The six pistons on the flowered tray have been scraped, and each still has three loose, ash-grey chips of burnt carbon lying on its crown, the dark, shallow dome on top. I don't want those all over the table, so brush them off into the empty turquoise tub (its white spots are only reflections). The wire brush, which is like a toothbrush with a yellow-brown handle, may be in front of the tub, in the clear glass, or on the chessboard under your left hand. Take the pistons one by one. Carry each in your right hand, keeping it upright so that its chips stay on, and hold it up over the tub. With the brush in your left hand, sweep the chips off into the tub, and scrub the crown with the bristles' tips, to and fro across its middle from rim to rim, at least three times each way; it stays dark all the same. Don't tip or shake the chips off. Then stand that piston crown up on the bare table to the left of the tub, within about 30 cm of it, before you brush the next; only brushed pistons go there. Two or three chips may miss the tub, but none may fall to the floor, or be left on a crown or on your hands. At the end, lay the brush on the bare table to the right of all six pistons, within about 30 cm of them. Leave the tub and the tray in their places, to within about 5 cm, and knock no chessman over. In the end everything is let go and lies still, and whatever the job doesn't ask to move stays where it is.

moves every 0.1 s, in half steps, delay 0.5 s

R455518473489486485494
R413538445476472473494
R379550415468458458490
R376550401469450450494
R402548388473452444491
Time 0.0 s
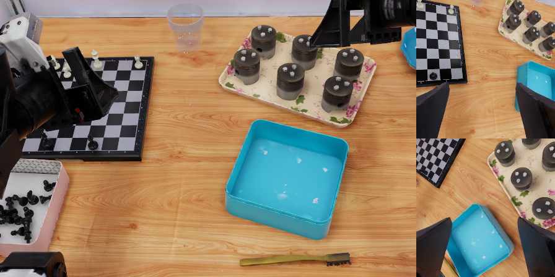C551 R542630408436552557577539551087 L447632384532535588591462483086

R425550381477452441494
R447550375482450437491
R459548371484448437494
R475546374488446435491
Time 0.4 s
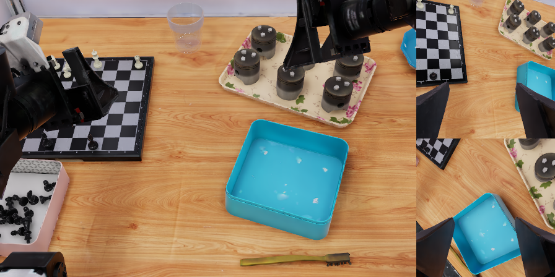C551 R527636400436565540573536558078 L447632384532535588591462483086

R485542377490444437494
R497540380494442438492
R505536384498440438495
R514532391501440440492
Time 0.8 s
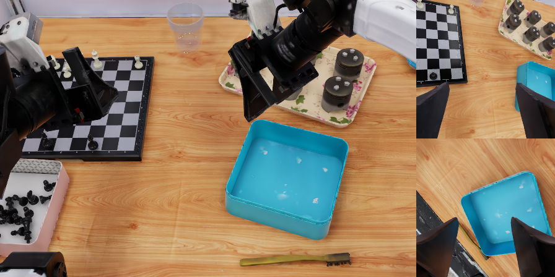C551 R511645381449585514563526573068 L447632384532535588591462483086

R520530399503438442495
R525532409505438442492
R527534421507438442495
R525546445503452450500
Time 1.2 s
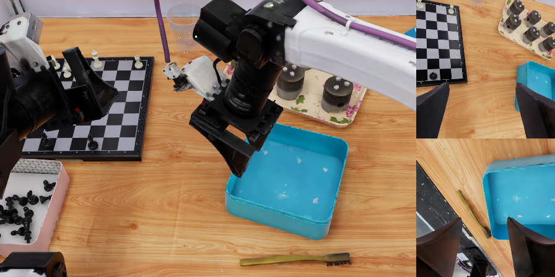C551 R505653361475597497545514588058 L447632384532535588591462483086

R524558465499468456500
R523568489496484464500
R524576501494494466500
R522554501496496474500
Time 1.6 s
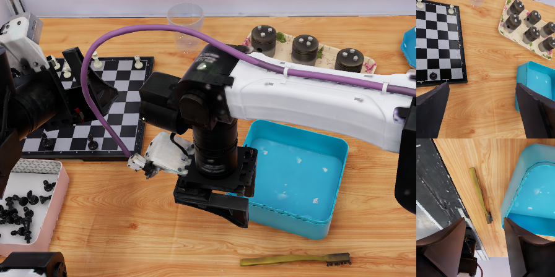C551 R504661344503600494517506598049 L447632384532535588591462483086

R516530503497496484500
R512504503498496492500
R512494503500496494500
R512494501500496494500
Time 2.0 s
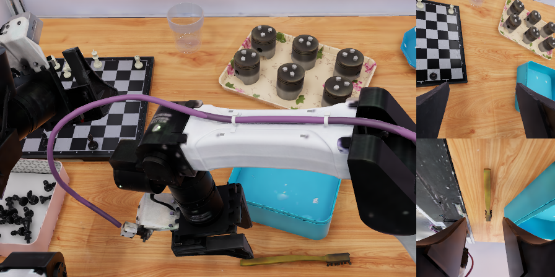C551 R505671337523597495501505600047 L447632384532535588591462483086

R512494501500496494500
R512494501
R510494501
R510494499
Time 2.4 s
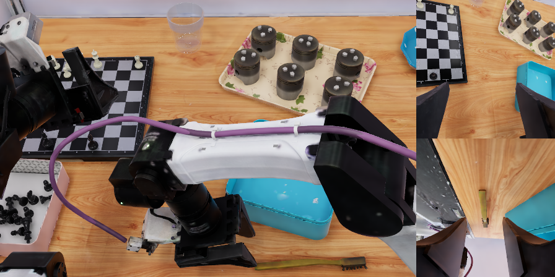C551 R506678337530595493501507600047 L447632384532535588591462483086

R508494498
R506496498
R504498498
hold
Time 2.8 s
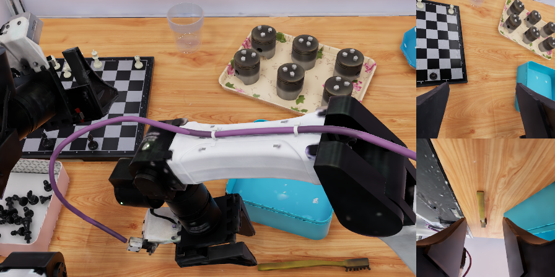C551 R506677337531595494500506600047 L447632384532535588591462483086

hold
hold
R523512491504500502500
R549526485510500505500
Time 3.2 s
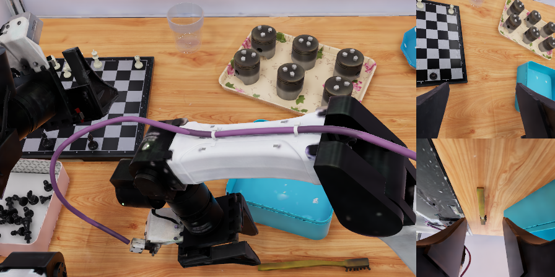C551 R508677337533594494500506600047 L447632384532535588591462483086

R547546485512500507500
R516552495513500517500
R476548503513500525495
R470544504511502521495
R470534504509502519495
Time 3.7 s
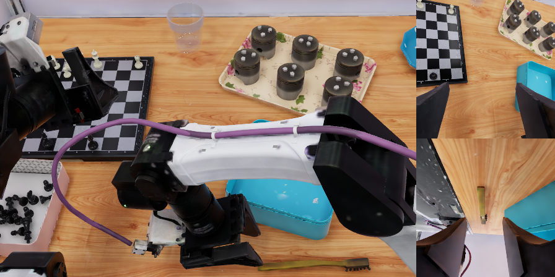C551 R511678336536593493500507600047 L447632384532535588591462483086

R474532502507502514500
R480526501505502510500
R482518499506502508500
R484514499504502508500
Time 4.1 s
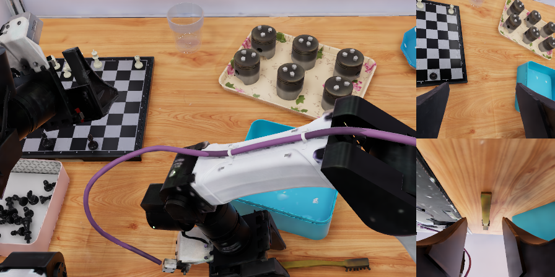C551 R519686334538593496498505600045 L447632384532535588591462483086

R488512497504502506500
R488512497504504506500
R490510497504504504500
R490508497504502504500
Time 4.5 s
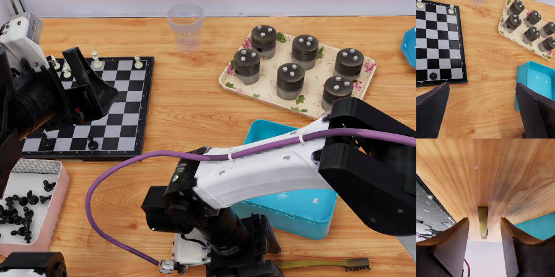C551 R517689335534594497498504600042 L447632384532535588591462483086

R492506498
R496504498
hold
hold
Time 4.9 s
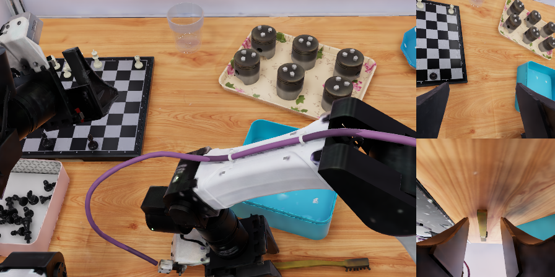C551 R516689335532595498498503600042 L447632384532535588591462483086

hold
R500502500498500500482
R500504500498500500482
R500504500498500500472
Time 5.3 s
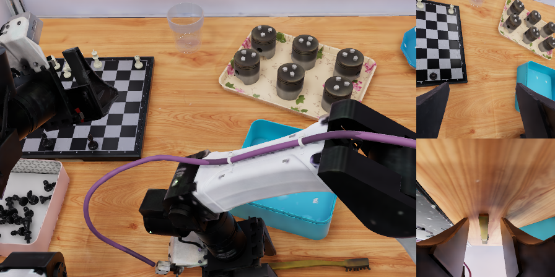C551 R515690335531595499499501600042 L447632384532535588591462483086

R502502498498500500484
R502502498498500500489
hold
R502502498
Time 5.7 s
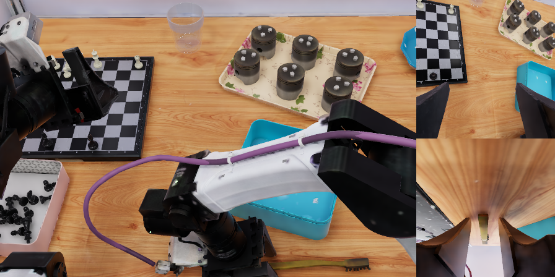C551 R515690335531595500499501600030 L447632384532535588591462483086

R502502498
R502502498498500500490
R502502498498500500490
R502502498498500500490
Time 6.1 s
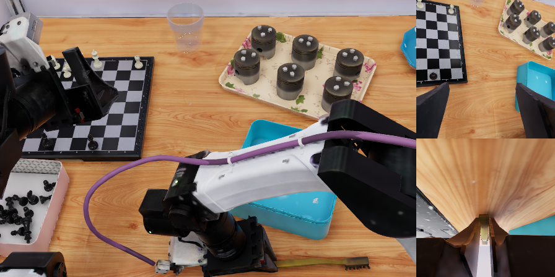C551 R515690335531595501499500600011 L447632384532535588591462483086

hold
hold
R525446491494502492490
R547388485493502484490
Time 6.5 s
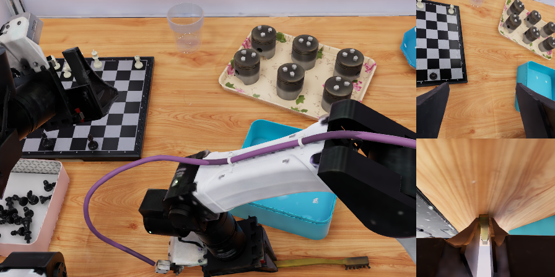C551 R515690335531595501499500600011 L447632384532535588591462483086

R533352486496504494490
R502324492503506510490
R457326516512518537490
R438342528515530549490
R433362548515542555490
R430376566515552559490
R425378582516556567491
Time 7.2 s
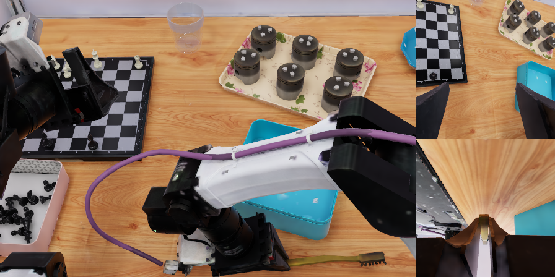C551 R519682334536593497499503600011 L447632384532535588591462483086

R419376589518556573491
R410370599521554581491
R400364608525554588491
R399358620527552594491
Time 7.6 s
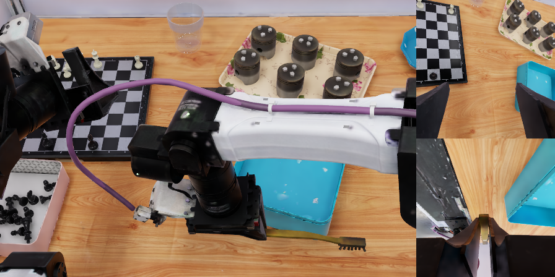C551 R508663339513599501511498599011 L447632384532535588591462483086

R402352629530550596491
R412346637532548600491 L540490506506520504494
R420338642536546602491 L578478511514540507494
R438338641538544604491 L613466513521556511488
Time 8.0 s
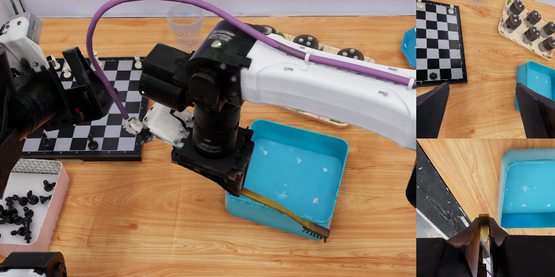C551 R499651352486599507538499592011 L447632384532535588591462483086

R454344638540540603491 L630450512529566512492
R470348632542538603491 L636432504538568508488
R482340629546534603491 L640416496544570505492
R520394607535534580491 L622434507542554500493
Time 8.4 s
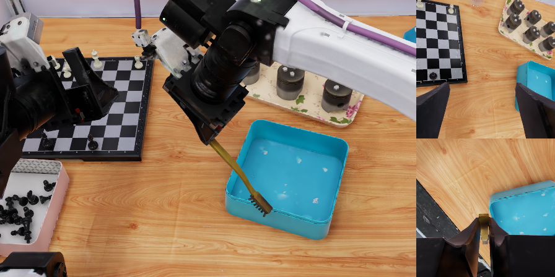C551 R489640370457587523559508580011 L449633384534536587590462481083

R551444587525532556491 L603462518536538498500
R543450555520522539491 L576486532528520496500
R516434535520512529491 L564506538522512495500
R489408521524502527491 L540506530518504495500
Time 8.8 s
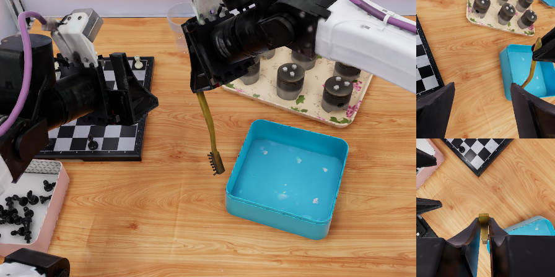C551 R487632389437564544570523567011 L468635385556537574582468453069

R479400513525500525491 L523492519516502495500
R483408509523500523491 L511472511516500495500
R488412507521500521491 L508466506516502495500
R488418505519500517491 L508474504512502497500
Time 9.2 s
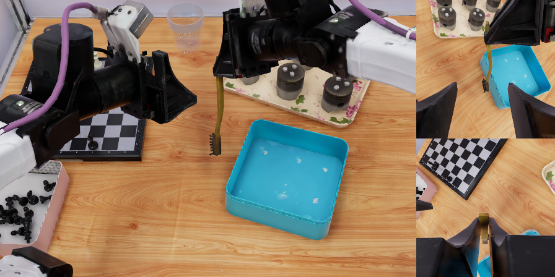C551 R497637400436552556576534555011 L483634387570531564571474435065

R490438505515500513491 L508476502510502497500
R492462506510500509491 L506480500510502499500
R492482506 L504484500506502498500
R496492504 L500488500
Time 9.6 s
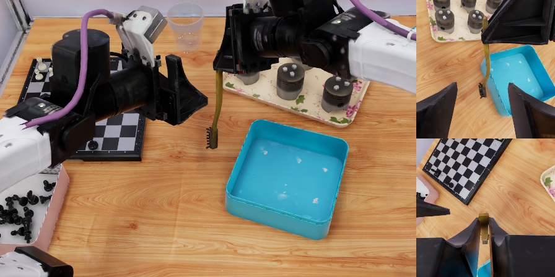C551 R496634402434547559575536556011 L486637390570529565571475434065

R498496504 L500492500
L500494500
R500506502 L500496500
R502510502
